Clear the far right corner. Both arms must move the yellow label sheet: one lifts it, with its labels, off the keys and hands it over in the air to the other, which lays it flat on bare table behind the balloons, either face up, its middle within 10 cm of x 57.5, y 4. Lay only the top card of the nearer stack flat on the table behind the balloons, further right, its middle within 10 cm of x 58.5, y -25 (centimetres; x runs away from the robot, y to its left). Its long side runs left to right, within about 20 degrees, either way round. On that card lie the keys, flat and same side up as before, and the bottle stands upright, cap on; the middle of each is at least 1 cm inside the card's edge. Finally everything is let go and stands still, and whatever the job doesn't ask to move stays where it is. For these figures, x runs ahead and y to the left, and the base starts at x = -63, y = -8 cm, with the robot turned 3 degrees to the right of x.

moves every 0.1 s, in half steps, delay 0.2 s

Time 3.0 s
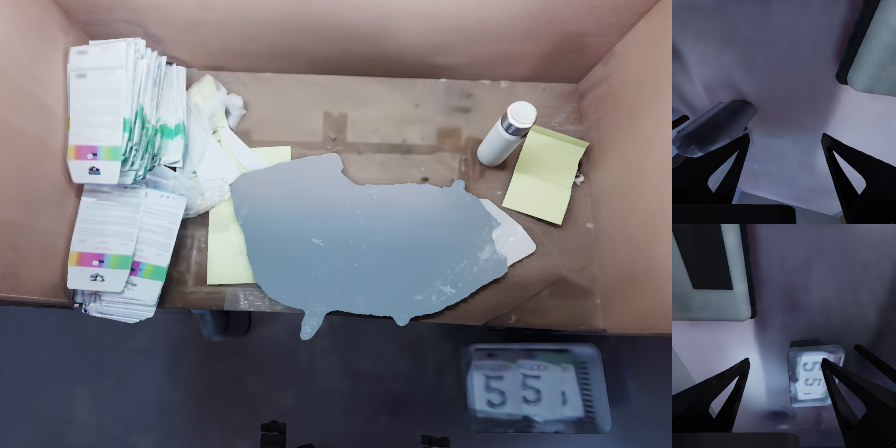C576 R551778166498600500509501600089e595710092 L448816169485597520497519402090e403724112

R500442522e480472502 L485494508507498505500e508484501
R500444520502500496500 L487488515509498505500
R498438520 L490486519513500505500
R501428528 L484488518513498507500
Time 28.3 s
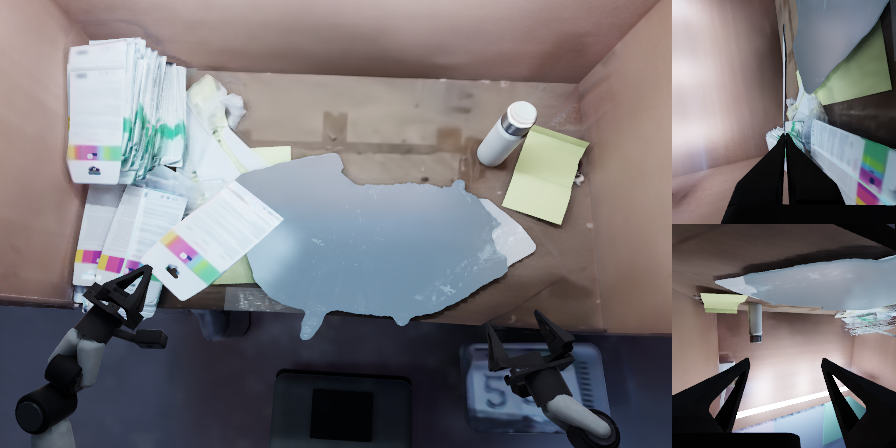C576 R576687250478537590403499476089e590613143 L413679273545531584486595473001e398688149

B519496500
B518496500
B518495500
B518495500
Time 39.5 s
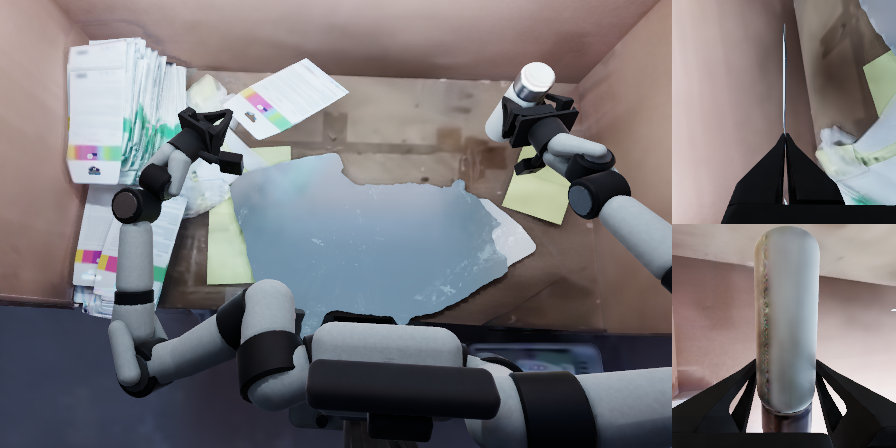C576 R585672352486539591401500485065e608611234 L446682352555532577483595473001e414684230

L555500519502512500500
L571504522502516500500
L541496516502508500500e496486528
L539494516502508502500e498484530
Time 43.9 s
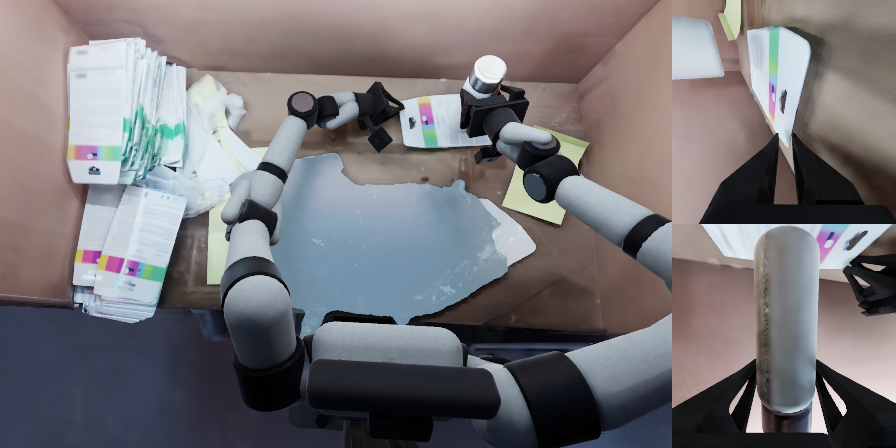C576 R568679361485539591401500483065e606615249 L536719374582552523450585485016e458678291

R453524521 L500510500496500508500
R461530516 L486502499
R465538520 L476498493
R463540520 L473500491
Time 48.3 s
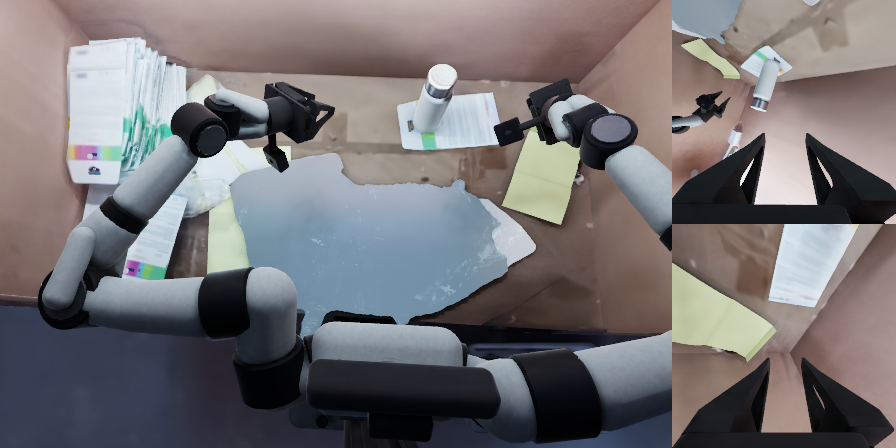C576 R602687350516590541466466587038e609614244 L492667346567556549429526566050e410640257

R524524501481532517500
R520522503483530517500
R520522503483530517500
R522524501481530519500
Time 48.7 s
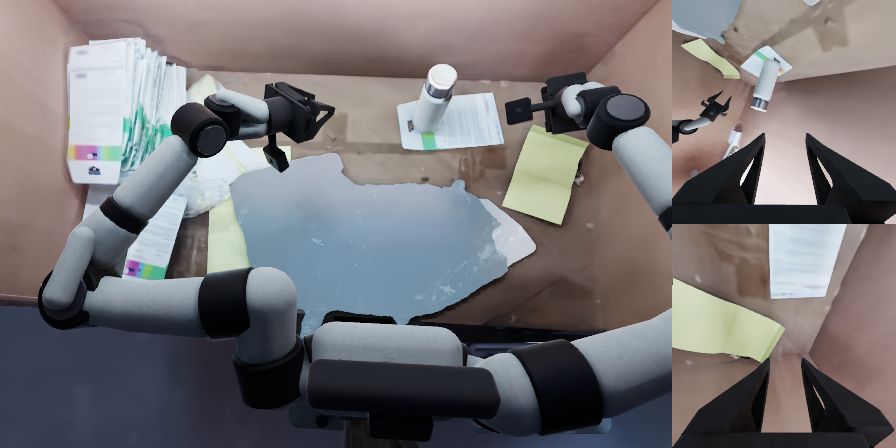C576 R607689351513595528490473596038e608616250 L492667346567556549429526566050e410640257

R520528503481532517500
R522534505481532515500
R514540505483526513500
R510538503487520511500 Le502488498
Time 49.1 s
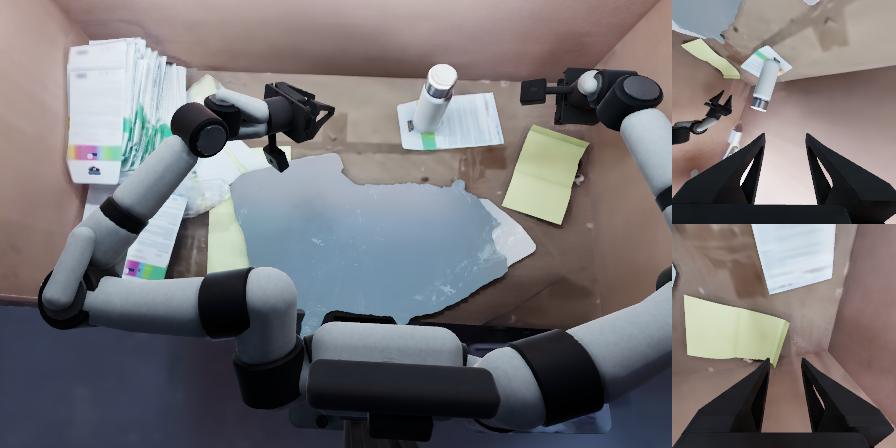C576 R613692353507599516515483597038e607620256 L492667346567556549429526566050e410640257

R506534502488516509500 Le502486498
R506528502490514507500
R502524502490512505500 L498496502
R502522500492508504500
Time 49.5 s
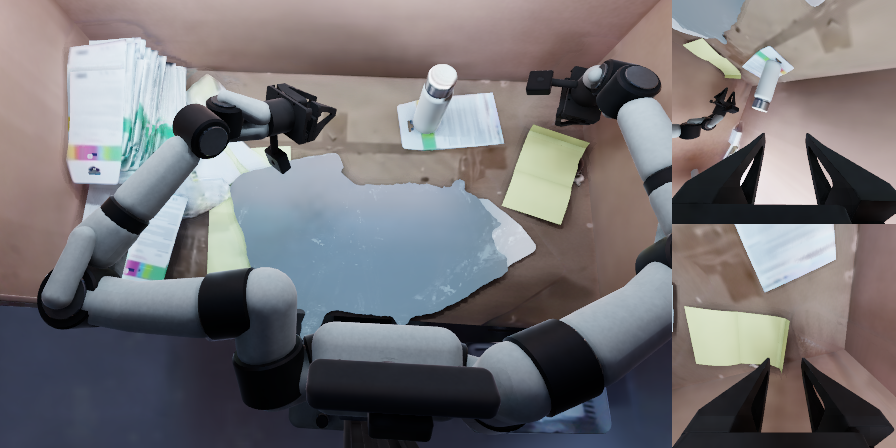C576 R617697354503600507530492595038e605624263 L493667345567556549430527566050e410639257

R500518500494506502500
R502516498494506502500
R502516500494506502500
R504516500494506502500
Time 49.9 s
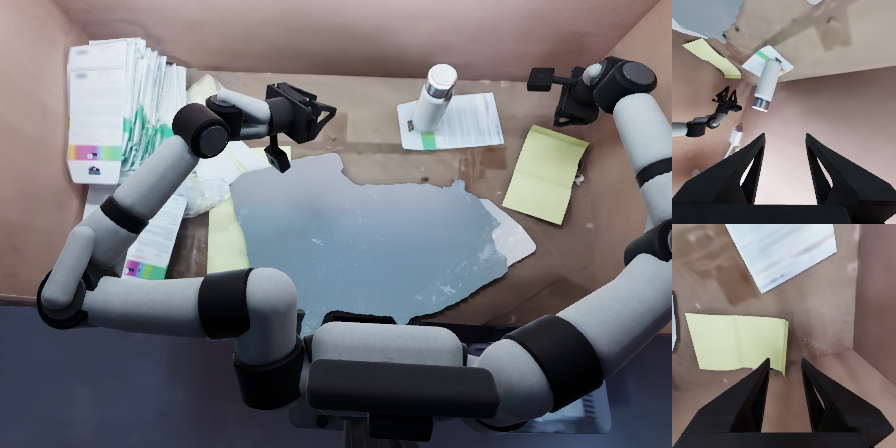C576 R618700355501600504536496593038e604626266 L493667345567555549430527566050e410639257

R504516498494506502500
R502512496
R500508496
R500506496
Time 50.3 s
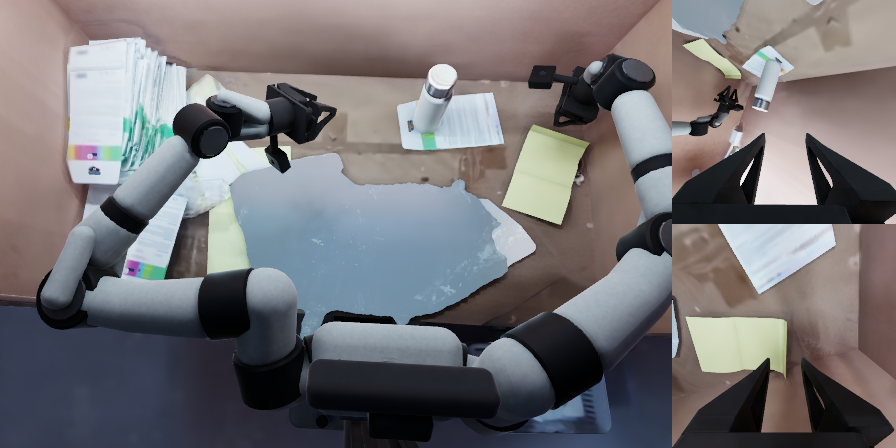C576 R618701356500600501540499592038e603627268 L493667345567555549430527566050e410639257

R500506496
R500506496
R500504498
hold
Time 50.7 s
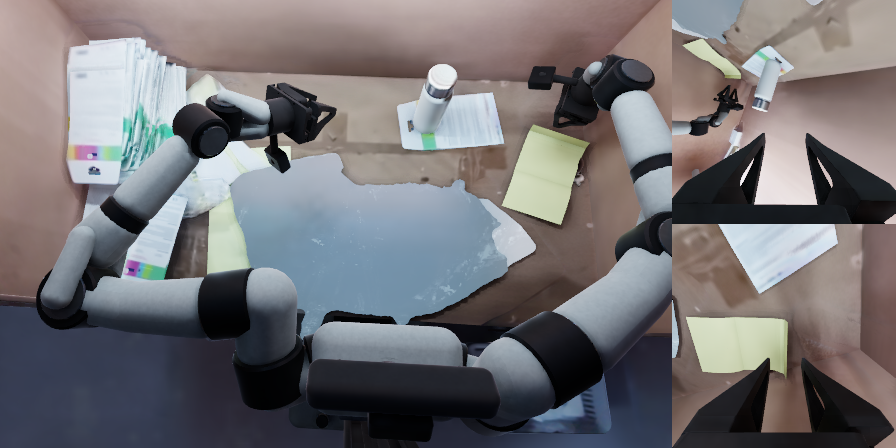C576 R618702355500600501540499592038e603628268 L493667345567556549430527566050e410639257

hold
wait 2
R502518500
R502538500
R502558502500502500500
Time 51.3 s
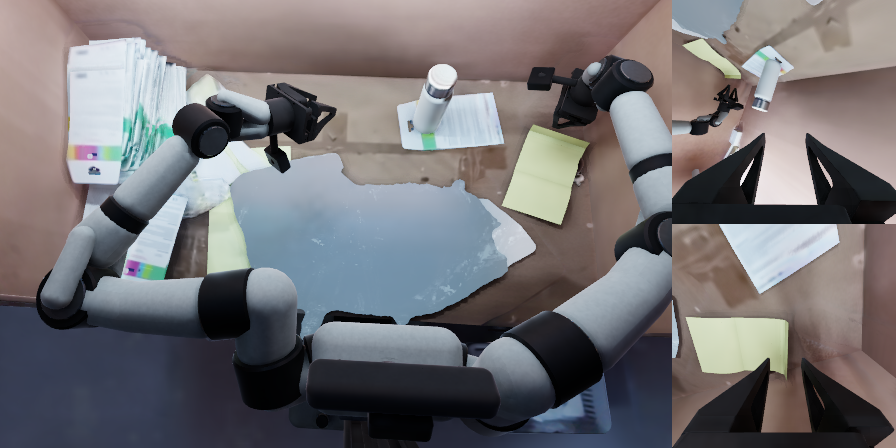C576 R618702355500600500540500592038e603629269 L493667346567556549430527566050e410639257

R502562502
R500554504
R500548504
R498536506
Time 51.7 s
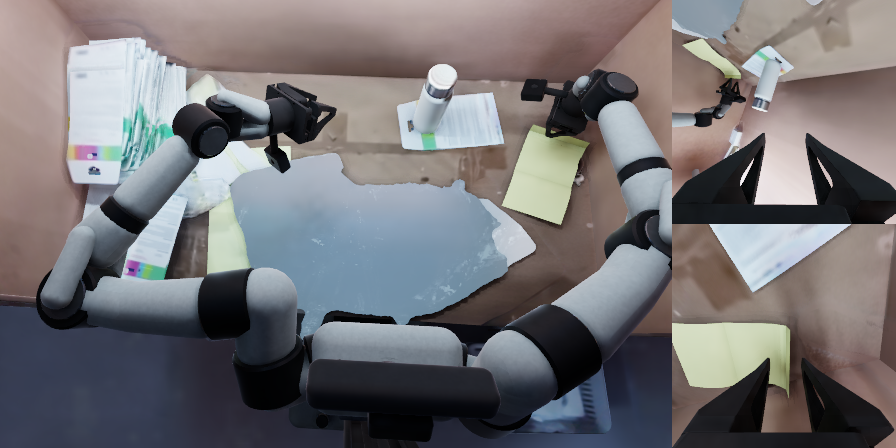C576 R619713355500600499542501591038e602633271 L493667346567556549430527566050e410639257

R496528504
R498512506504500500461
R498500506504500500461
R498494506502500500475
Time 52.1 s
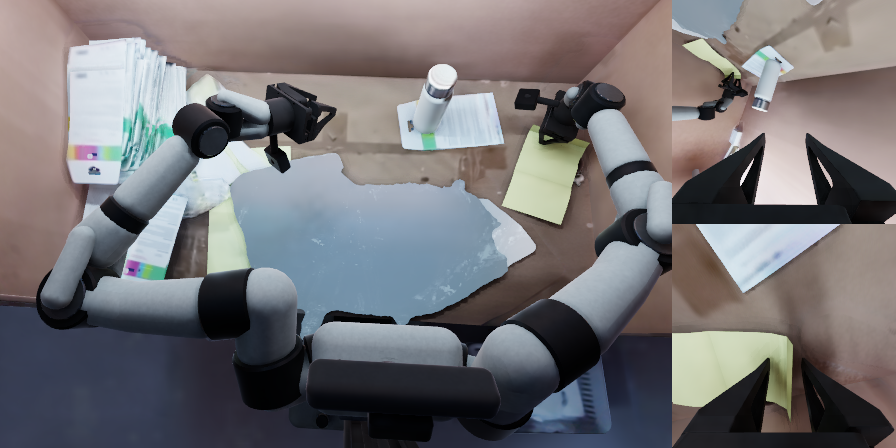C576 R619721355500600499542501591032e602637272 L493667346567556549430527566050e410639257

R498494506502500500495
R498494506
R500494506
R500496504
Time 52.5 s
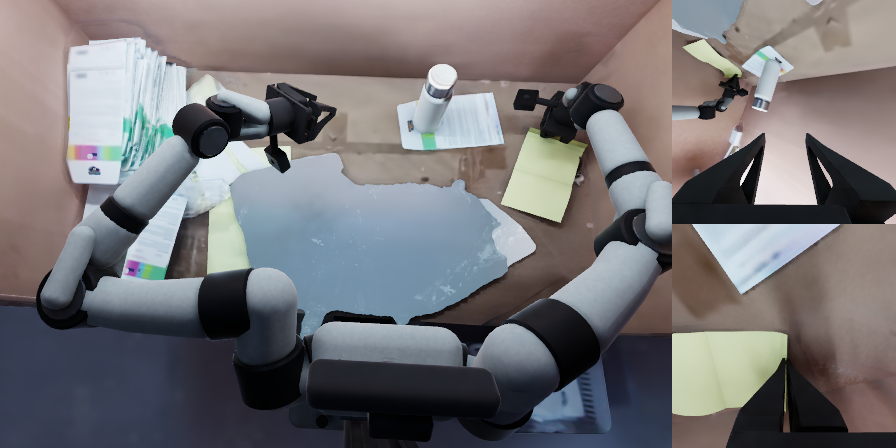C576 R619721355500600499542501591001e602638272 L493667346567556549430527566050e410639257

R500496502
hold
R498476498
R498456496
R493422486
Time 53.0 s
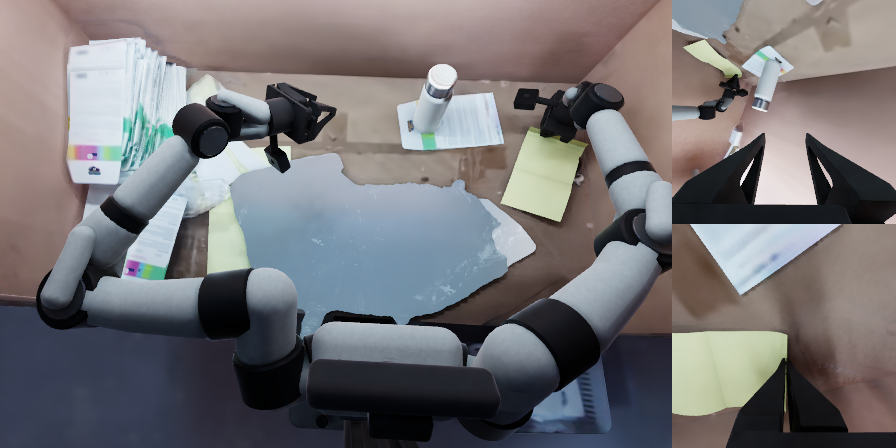C576 R619721355500600500542500591001e602637272 L493667346567556549430527566050e410639257

R495398476
R494388466
R492386460
R485390453
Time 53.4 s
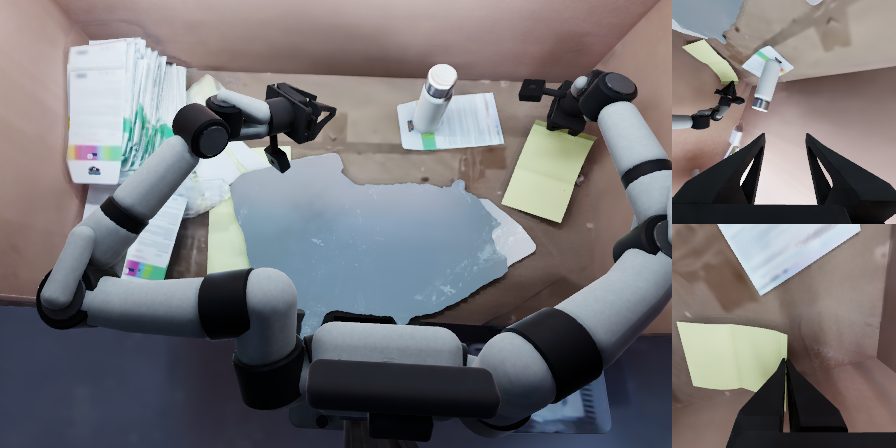C576 R617707353500600500541500591001e604629267 L493667346567556549430527566050e410639257

R483394449
R481394447
R481396445
R463412452504498500499
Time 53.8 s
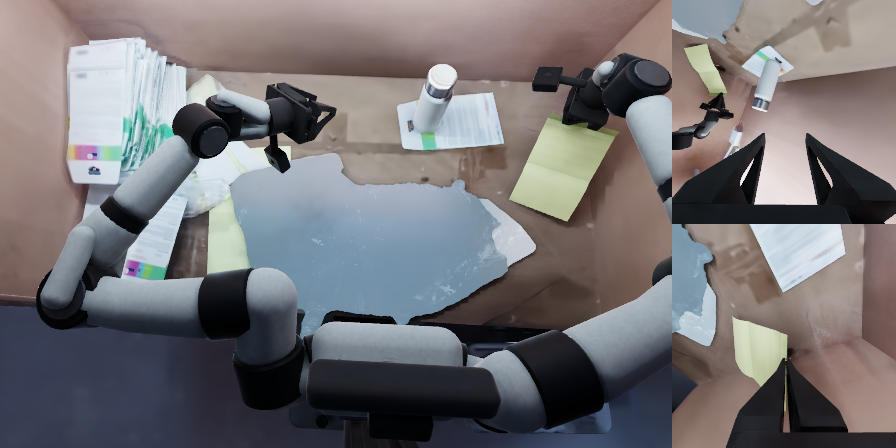C576 R613686345501600500541499591001e606617256 L493667346567556549430527566050e410639257

R446428459510494499499
R432456472512490499499
R433474482514488497499
R431484486514490495499
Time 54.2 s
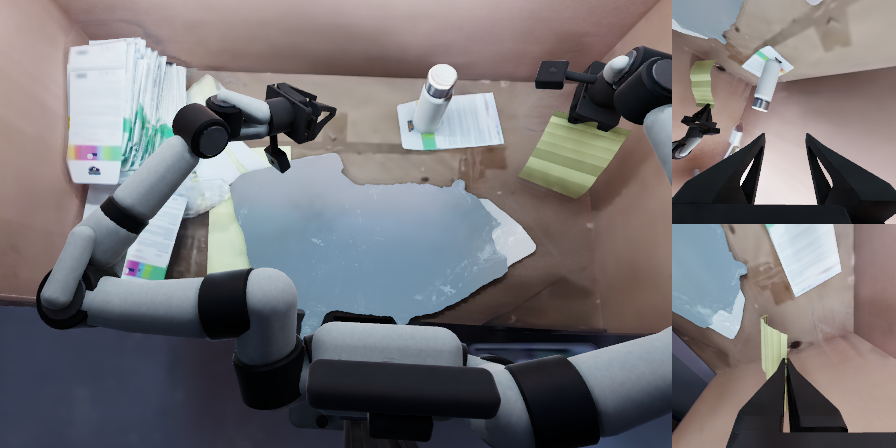C576 R604669337501600505538495592001e606609245 L493667346567556549430527566050e410639257

R457492488508494498499
R457488490508494500499
R447488487512492497499
R425486484514488497499
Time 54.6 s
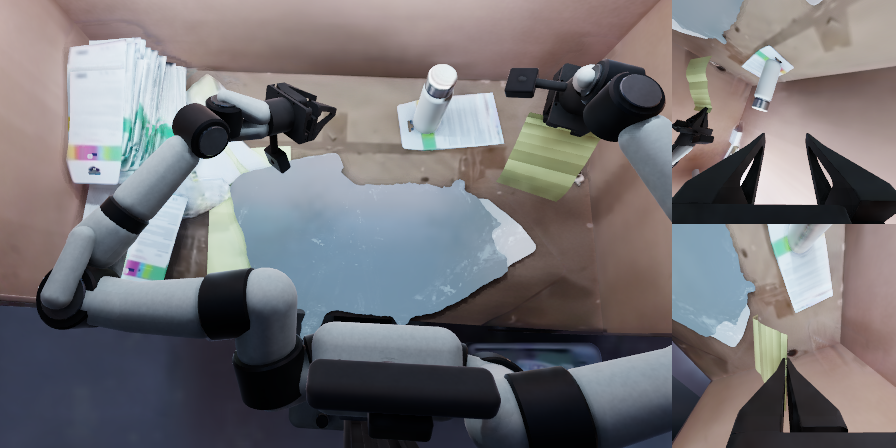C576 R593666335504599514531486594001e605606241 L493667346567556549430527566050e410639257

R453490488508492498499
R457492490508494498499
R443492487510492497499
R421488482512486497499
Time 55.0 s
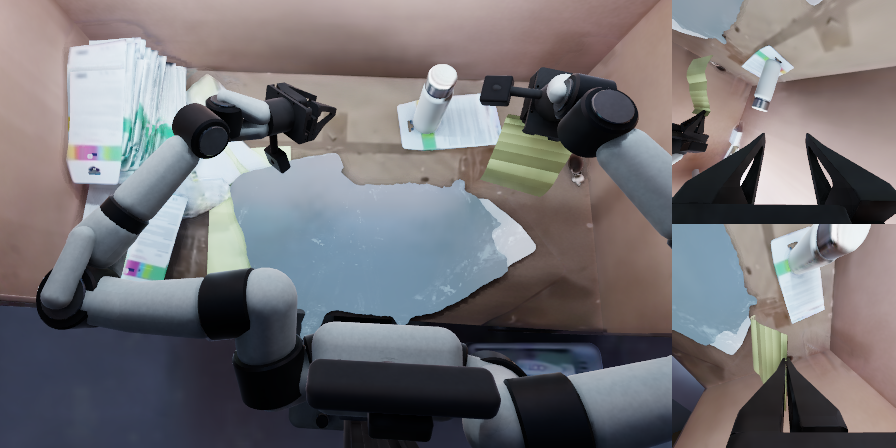C576 R582664334505597523525477594001e605605239 L493667346567556549430527566050e410639257

R451490491508492498499
R452492493508490500499
R440490493510488499499
R423490488512484499499
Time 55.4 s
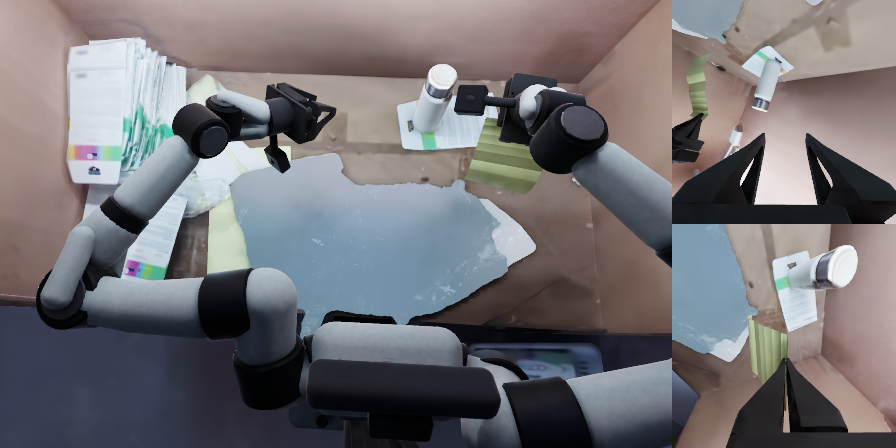C576 R572662332505595531519469593001e604604239 L493667346567556549430527566050e410639257

R420488498512480501499
R422490502510476505499
R438494503506480506499
R436498503504476508499
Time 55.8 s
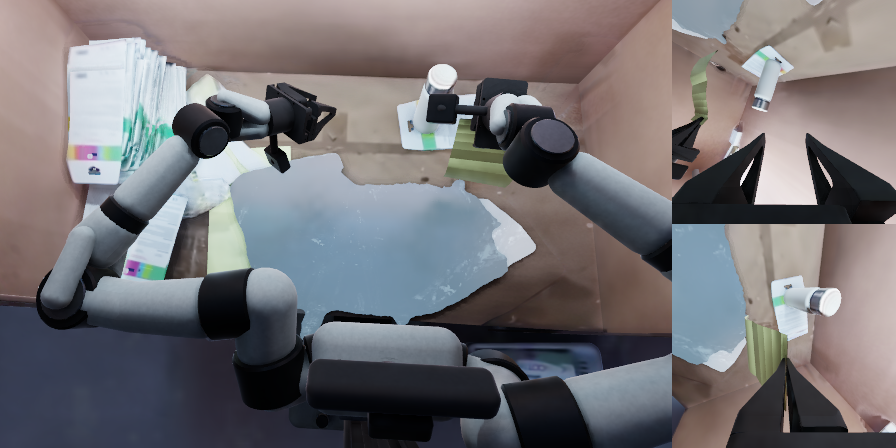C576 R559659332501592540509460591001e603603240 L493667346567556549430527566050e410639257

R428502508505472512499
R440502503505476510499
R440504503504476508499
R430502508505472510499
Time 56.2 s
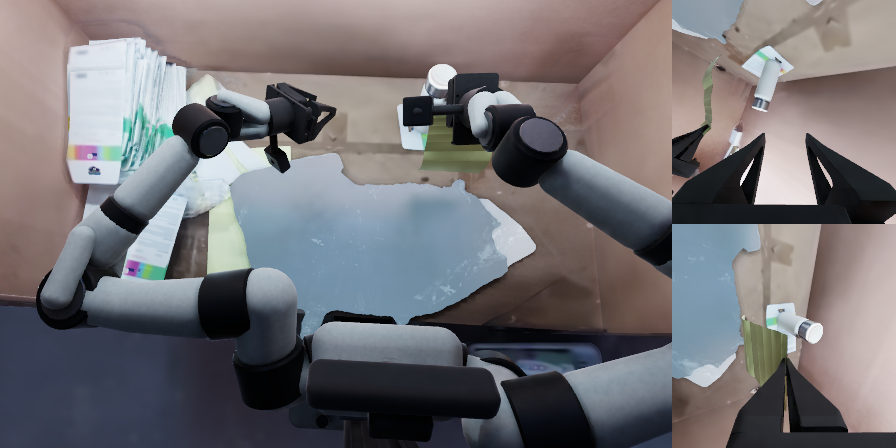C576 R547657335490589545497455589001e603604243 L493667346567556549430527566050e410639257

R438500505504476508499
R442500507504478508499
R435496512507474510499
R444498509506478508499
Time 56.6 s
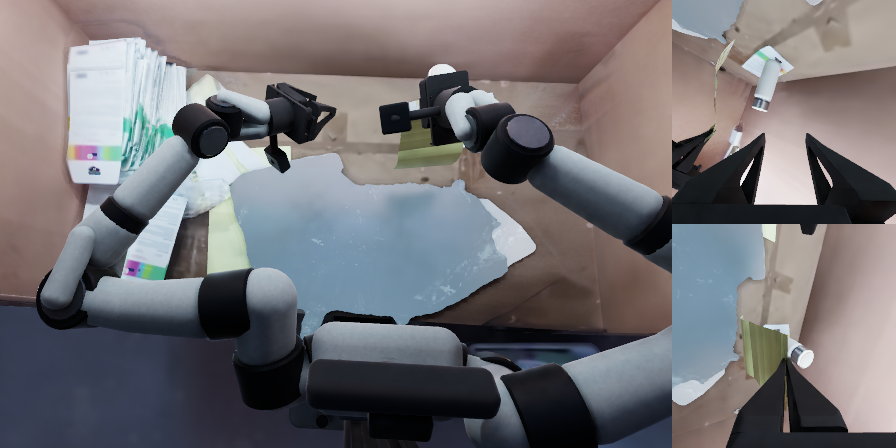C576 R534657336477587545485452586001e603606248 L493667346567556549430527566050e410639257

R449502517505476510499
R439500527505470512499
R457504522504480508499
R463512528500480508499
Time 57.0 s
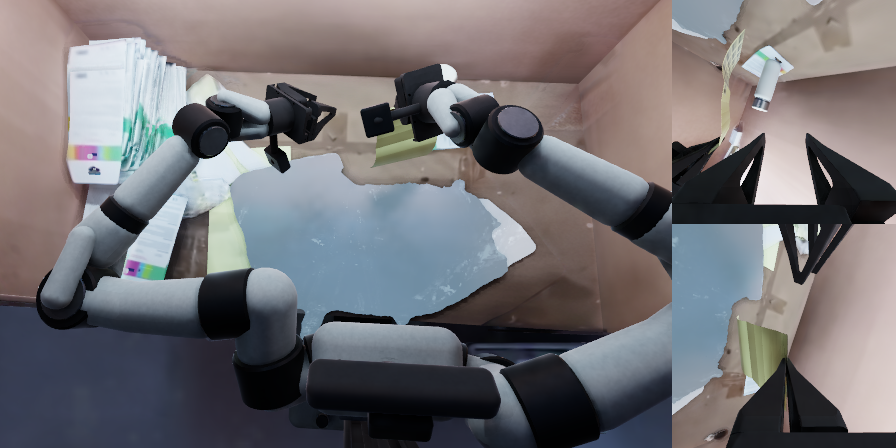C576 R523656339464582544473446580001e602608253 L493667346567556549430527566050e410639257

R460510546503472510499
R470512540500478506499
R473520527496480504499
R470510530498478506499
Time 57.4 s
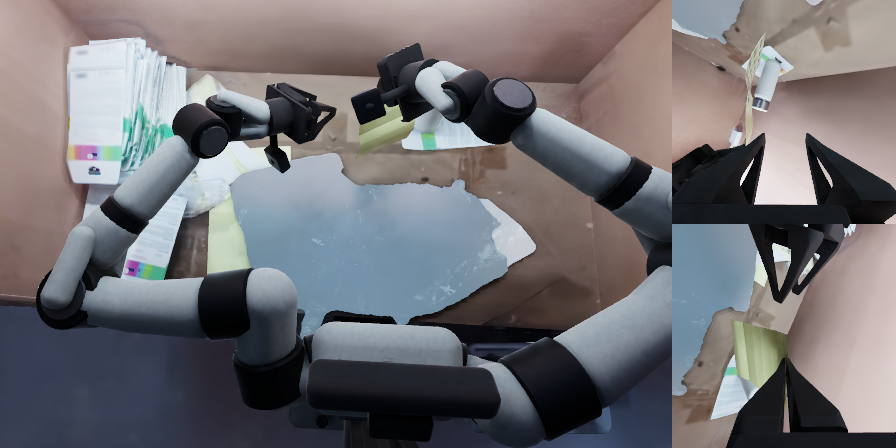C576 R515657347452578540465441573001e601614262 L493667346567556549430527566050e410639257

R474506535500482508499
R479516523498484504499
R486512509498490502499
R488504509498492502499
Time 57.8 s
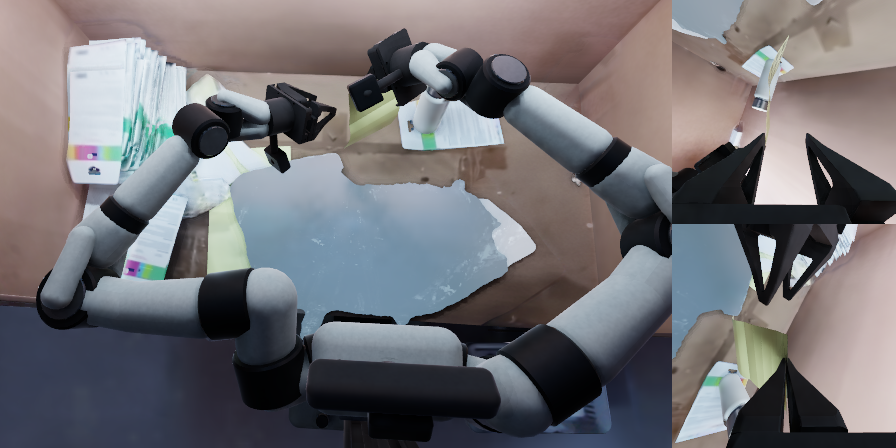C576 R510658354444576533458439567001e598619269 L493667346567556549430527566050e410639257

R491502511500492502499
R491506513500492502499
R490508509498492500499
R492506508498494500499
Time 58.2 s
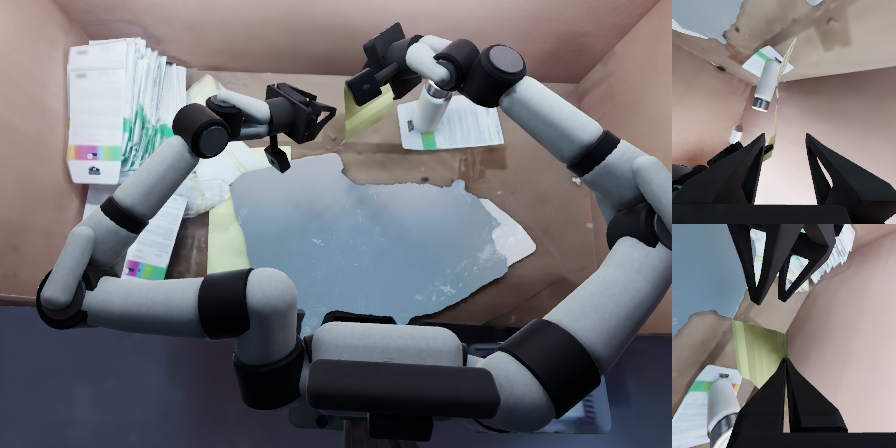C576 R508659356440574531456438565001e597622273 L493667346567556549430527566050e410639257

R492504506500494500499
R492504504498494502499
R494504506498494502499
R496504504
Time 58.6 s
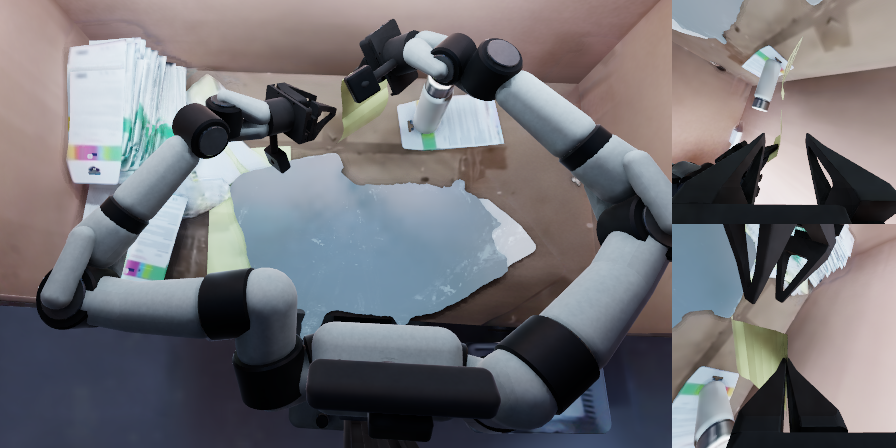C576 R507659358439574528454437563001e595624275 L493667346567556549430527566050e410639257

R498504500
hold
hold
hold
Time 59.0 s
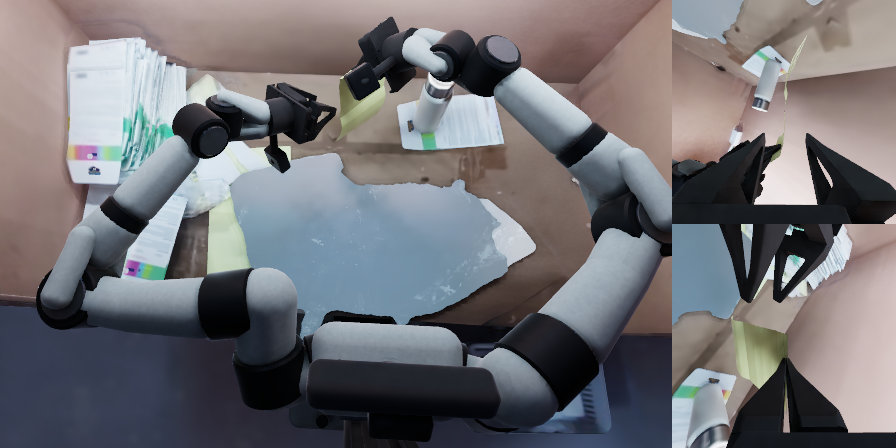C576 R506660359437573527454437562001e594625276 L493667346567556549430527566050e410639257

hold
hold
hold
hold
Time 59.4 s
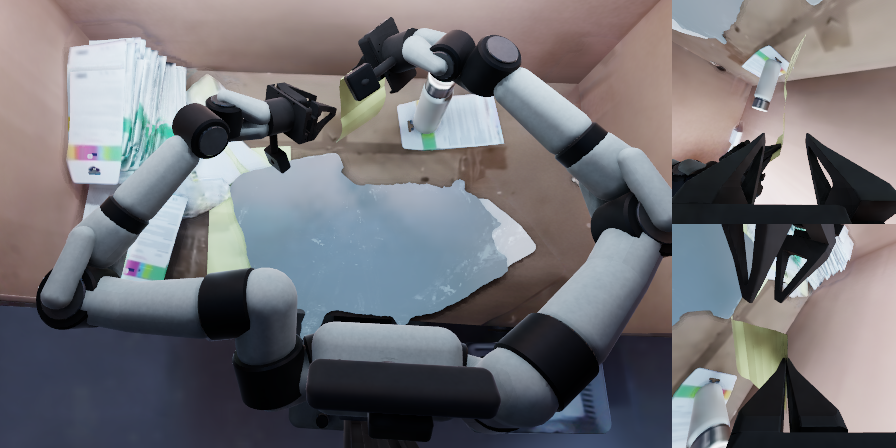C576 R506660359437573526453437562001e594625276 L493667346567555549430527566050e410640257

L517512511
L531526522
L548538530
L554540531
L537520522
L529512514
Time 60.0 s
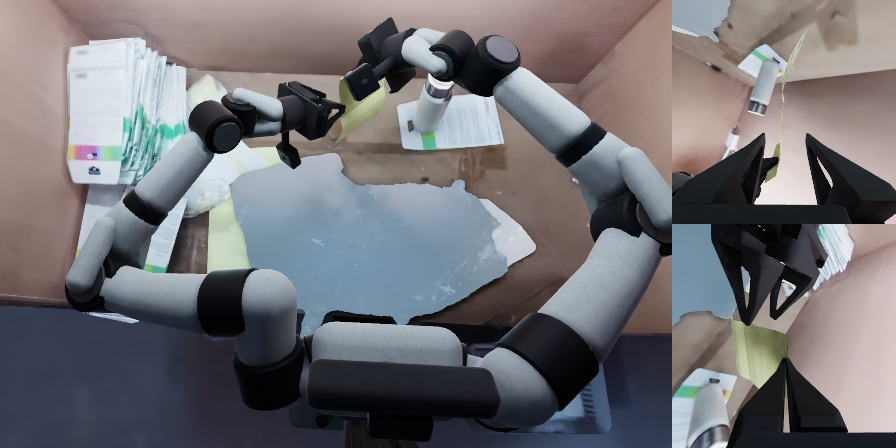C576 R506660359437573526453438562001e594626276 L498673350567555549429527566050e413649263

L521516517
L517514511498500500460e513506515
L510504501498500500460e504496506
L500492502502500502465
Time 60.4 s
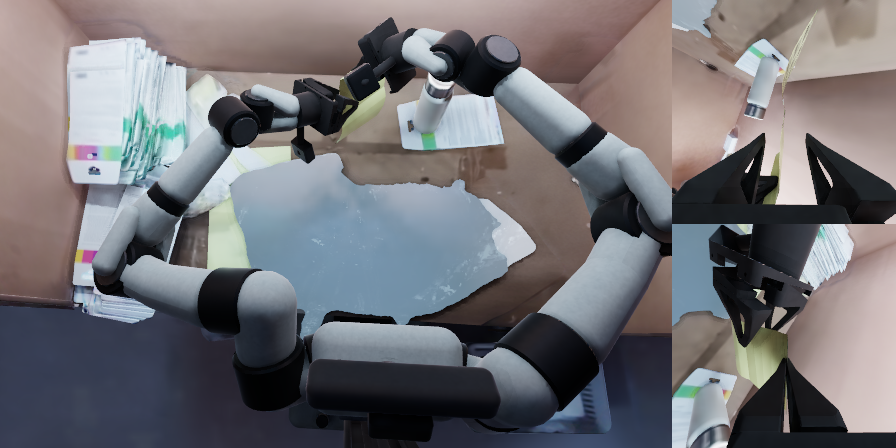C576 R506660359437573526453438562001e594626276 L504677354568555549430528566043e416655268

L498496502502500502485
hold
hold
hold
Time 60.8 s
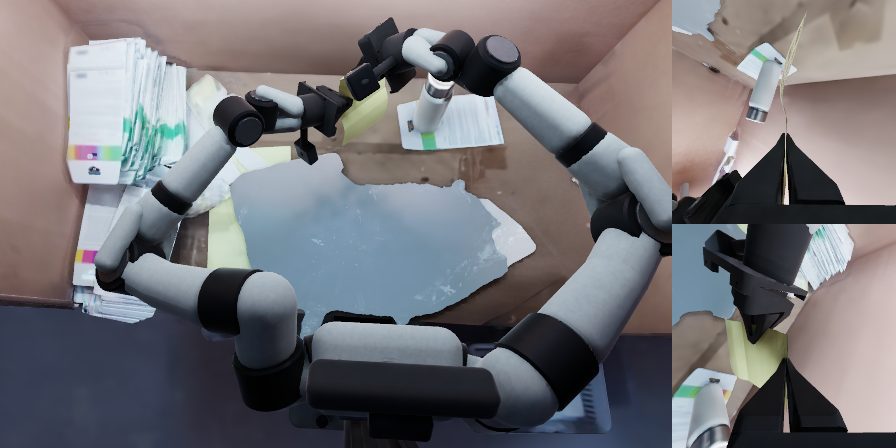C576 R506660359437573526453438562001e594626276 L505678354568556548431528566001e417655269

hold
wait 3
R500500500500500500540
R500500500500500500540
R500500500500500500532
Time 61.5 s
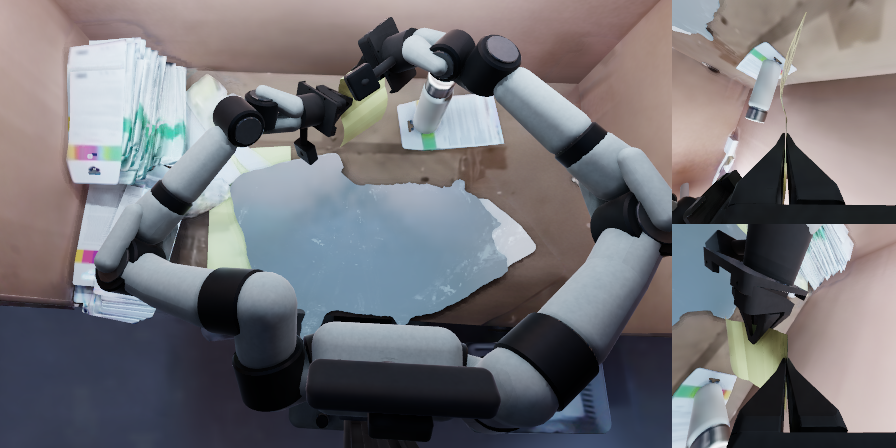C576 R506660359437573526453437562005e594626276 L505677354568555548430527566001e417655269

R500500500500500500512
hold
hold
hold
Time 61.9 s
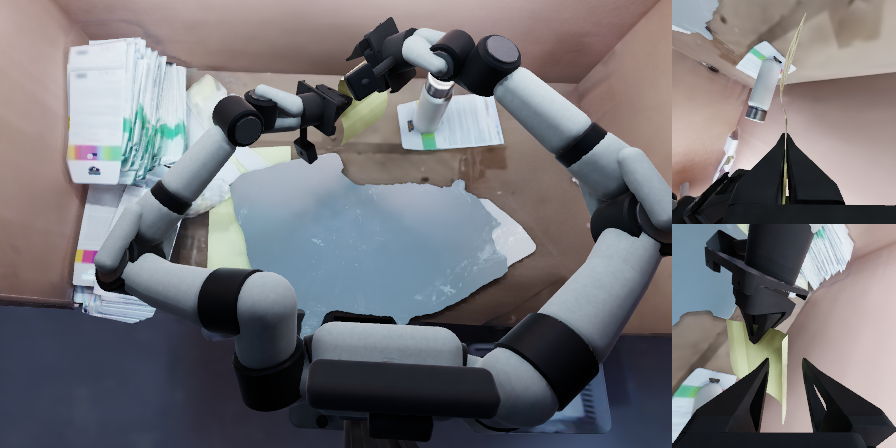C576 R506660359437573526453437562040e594625276 L505677354568555549430527566001e417655269

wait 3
R520482501
R538468500
R562456501502502498500 L484506503
R574458498502502496500 L468514506
R556464497 L468514506
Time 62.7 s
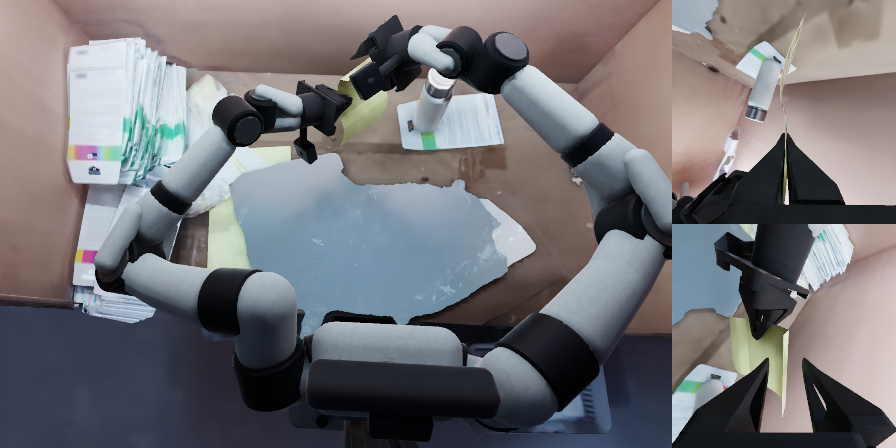C576 R509658359437574526451438561041e596625275 L504677354568555549430527566001e417655269

R555474489504502492500 L464518508498496496500
R565488479505500486500 L462516508496494492500
R561490479505500486500 L464518508496494494500
R557498477507500484500 L476514507493490488500
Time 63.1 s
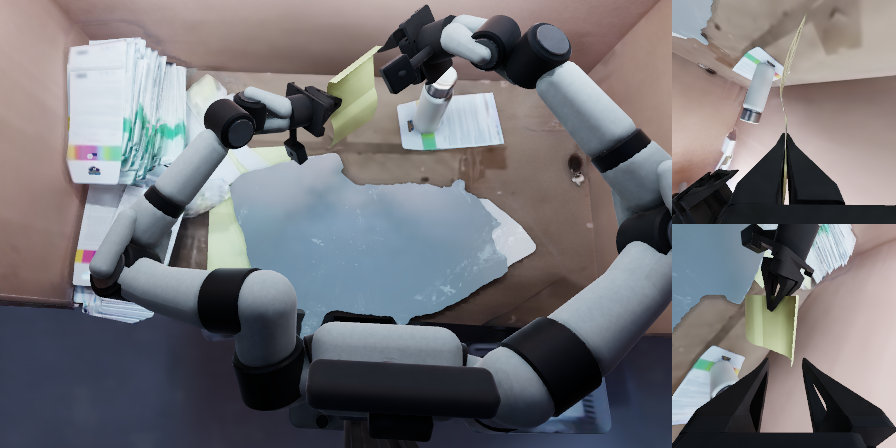C576 R521653358441576527449439560041e600622269 L498680355567555549430527566001e415655267

R563506471509498479500 L486508507489488481500
R559504473507498482500 L486508507489486483500
R565500475507500482500 L484510509489484485500
R564506469509498479500 L486506507487484481500
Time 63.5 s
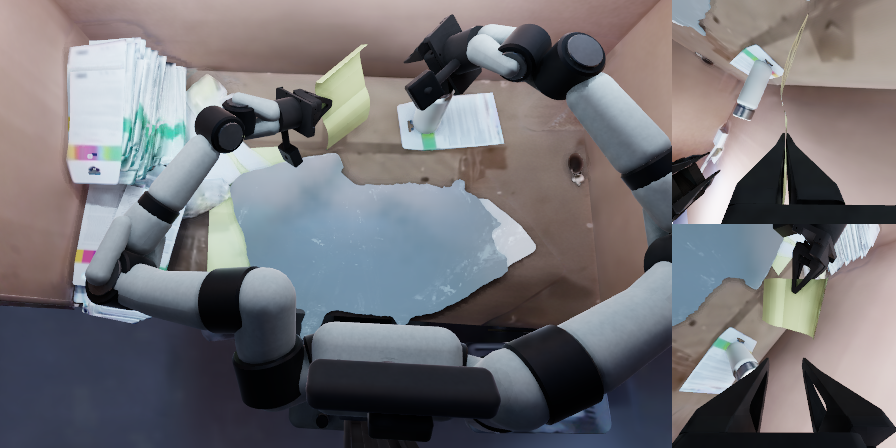C576 R533653353449581530442442557041e604618261 L494683356569552550429537559001e414656264

R561504473507498482500 L490506507489486483500
R563502475507500482500 L486508509489484483500
R565502471509500479500 L486508509487482481500
R559502471509500481500 L486508509489484483500
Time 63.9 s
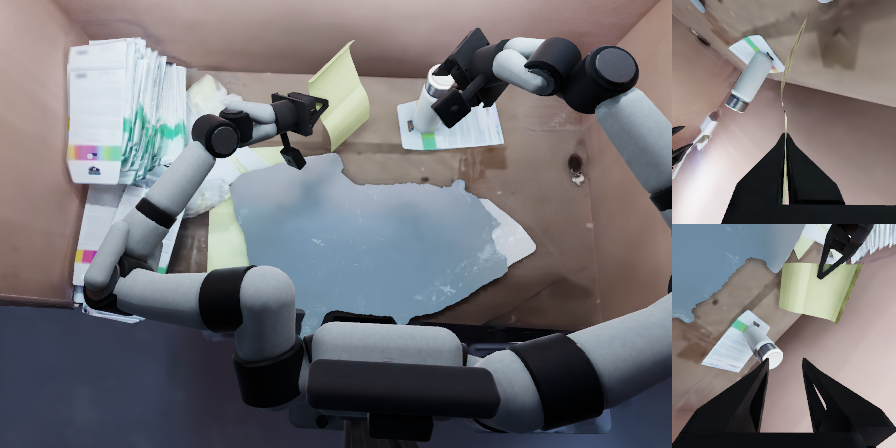C576 R545655348459585534434447554041e607615253 L493684357570547553429550549001e413657262

R561500475509500481500 L488508507489484483500
R563502471509498479500 L486508509487482481500e495490490
R557500473507498484500 L486508507487484483500e496490492
R559500475509498483500 L490510505487486483500
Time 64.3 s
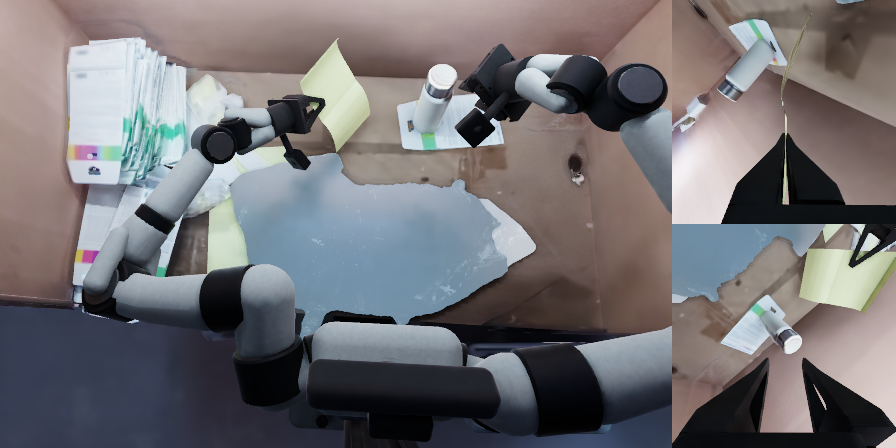C576 R557657343472588538427454550041e609612244 L491685359570542557432563537001e412658260

R563506475509496481500 L486508509487482481500
R553506475505498484500e508498464 L488510507489484483500
R555510483503494484500 L488512505487484483500
R559522483501488480500 L488508507485482479500
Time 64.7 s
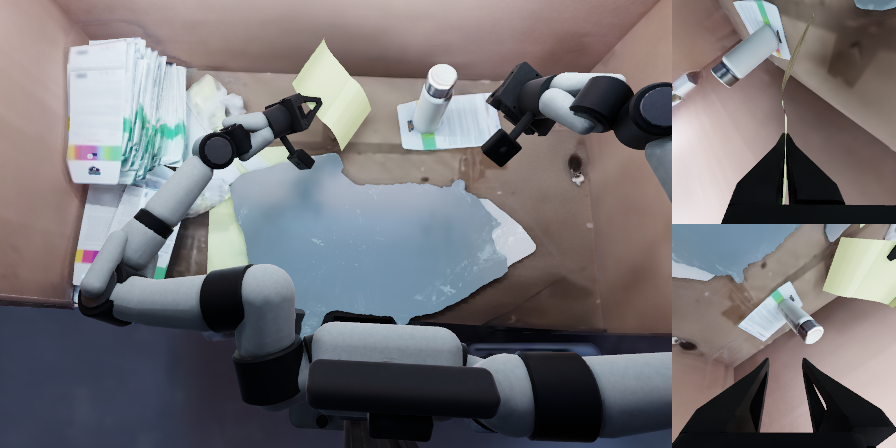C576 R570659338482589543420462546041e611610236 L489687360569538561438574524001e411657258

R551528485499494486500 L490508505489486485500
R554526493497492486500 L490510505489486485500
R558530493495486482500 L490510505485482479500
R548526497497490486500 L492510502487486483500
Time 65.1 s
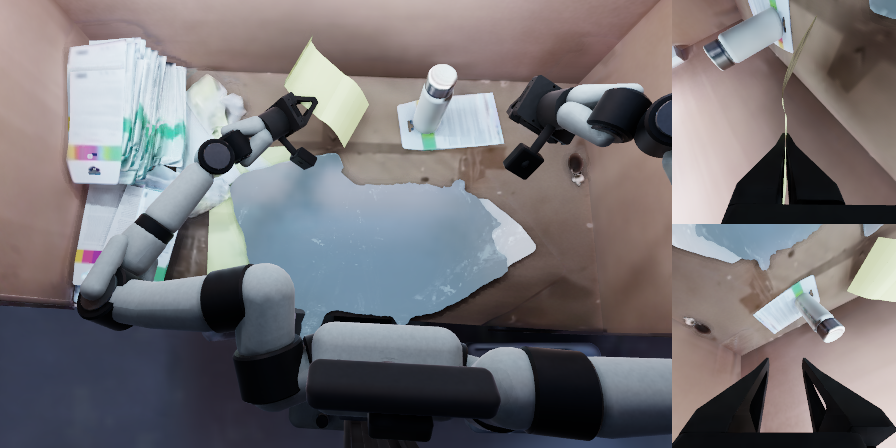C576 R579662335490590542413472540041e612611233 L487688362567535566445583511001e411658257

R542522496497490486500 L492512502487486483500
R550526495497484482500 L490512505487482479500
R546524498497490486500 L492512502489486483500
R544526496497490488500 L492514500487488483500
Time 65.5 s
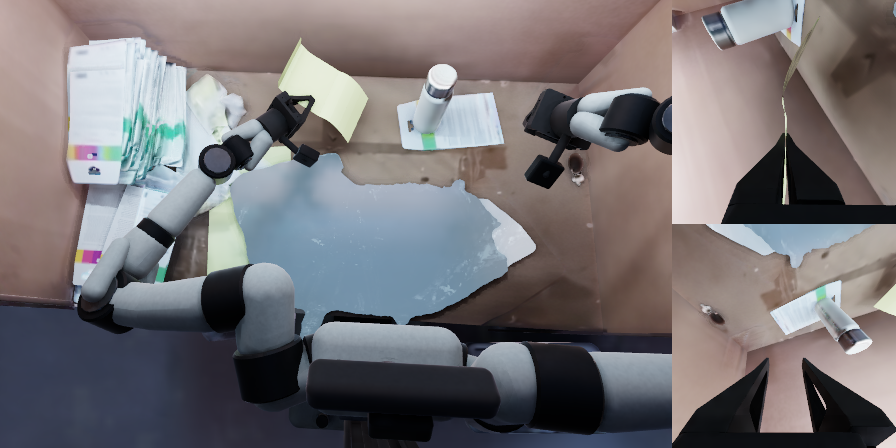C576 R590669334498592539407485532041e612612234 L485689363564531570457590499001e410659256

R552528495497484482500 L490512505485484479500e500494500
R546524498497490486500 L494510502487486483500e500492500
R542528496495490486500 L492506504489486483500
R552528495497484482500 L487498511489482479500
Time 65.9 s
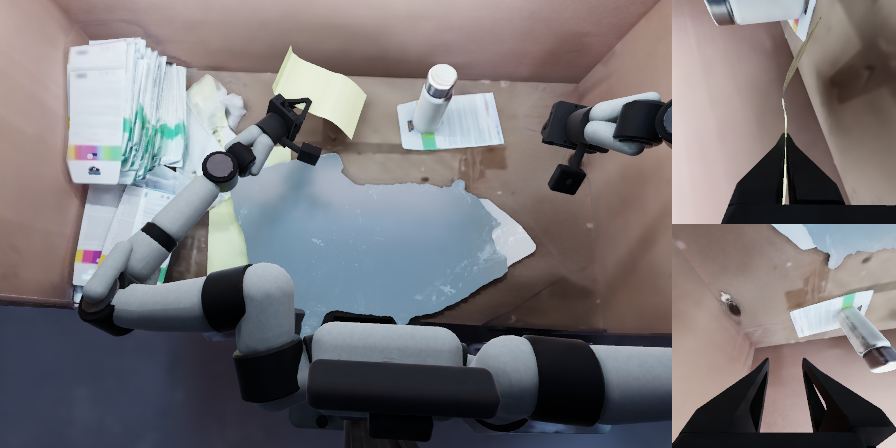C576 R601675333506593537403497524041e613614236 L483693363560531573469594486001e410660255

R544524496497488486500 L492500506491486482500
R542528494495488488500 L494506504491486482500
R552528495495486482500 L492510504487484479500
R544524496497490486500 L494508502489488483500
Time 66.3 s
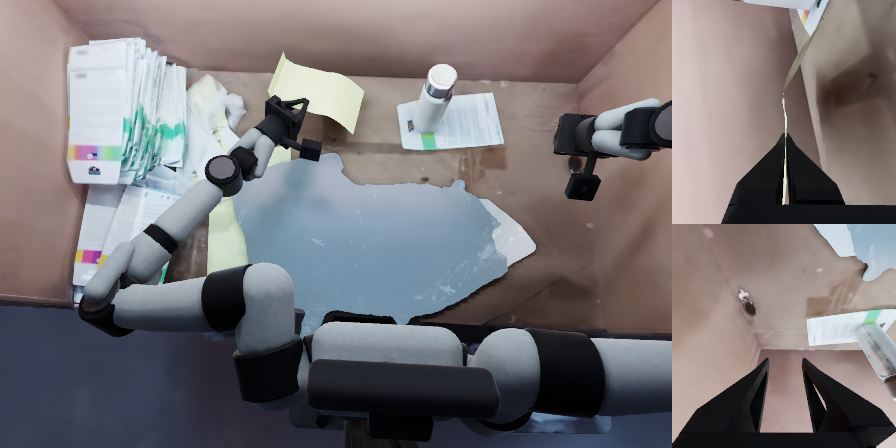C576 R609681332513593535401508514041e614616237 L481694365556530577482595476001e410660255

R542532494495490488500 L498520502491492488500
R552534497497488486500 L498536506489492491500
R540528494497490488500 L500534504490494493500
R530540496498494494500 L496546502488496497500e508512506
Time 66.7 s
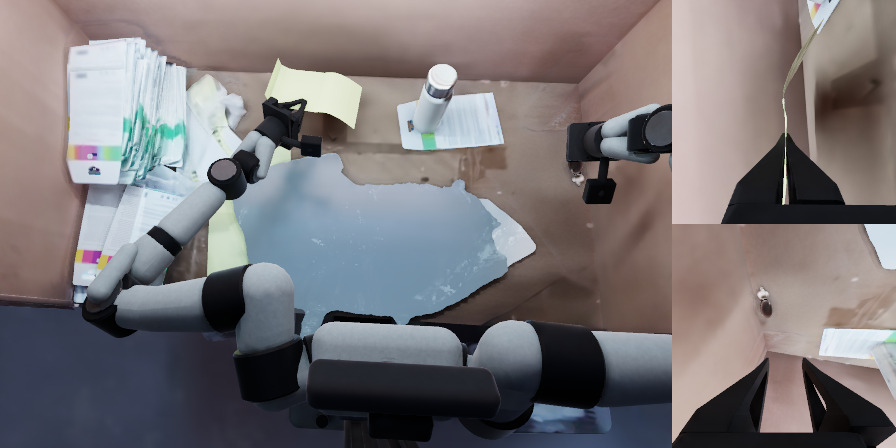C576 R619687332520592535402520505041e615618239 L480696366553530579493595470001e411662255

R530548504500496496500 L498554502488498499500e510516507
R524546505 L500548502490500501500
R524552503 L504530504494500500500
R521558511 L506534502492502500500
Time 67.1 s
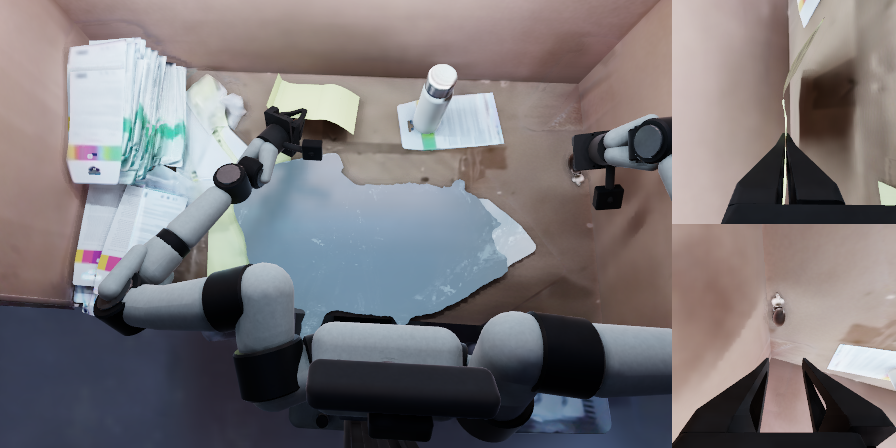C576 R627695331524591534403526500041e616622240 L479707366551535578496592462001e412666256

R517556509 L504534500492502500500
R512556507 L504526498486500501520
R515552511 L504522498478500501520
R508534508 L504524498470500502515
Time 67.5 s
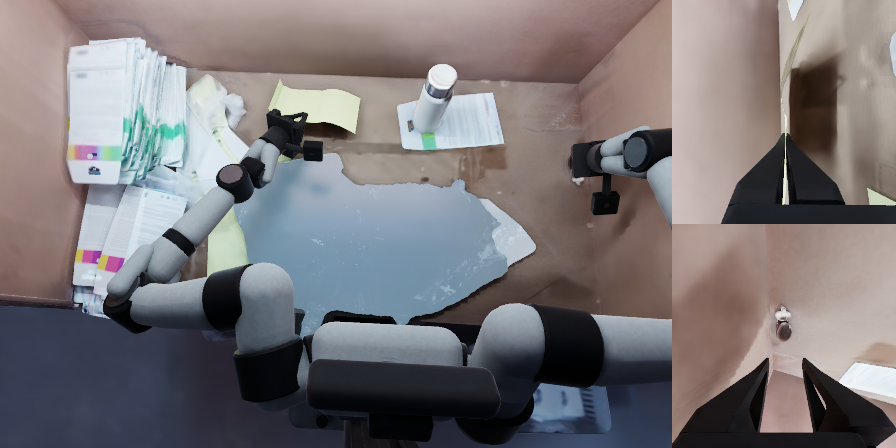C576 R632706332525591533403526501041e617627243 L479713367551539576495590457003e414669257

R498512504 L500524502468500504500
R494494508 L502524502470500504500
R496490508 L500520502474498501500
R498492506 L499510482486498499500
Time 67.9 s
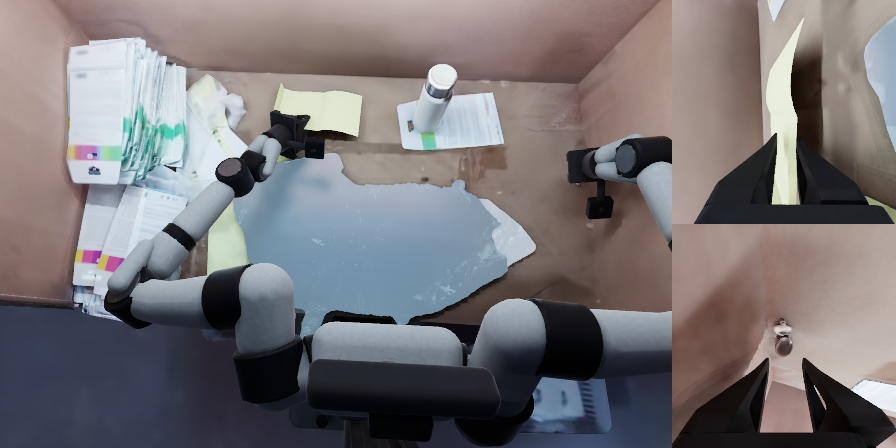C576 R634713332524592532403525501041e617630245 L480718366551555566492580440020e414668258

R498496504 L496502466
R498496502 L493486452
L489476448
L490452460
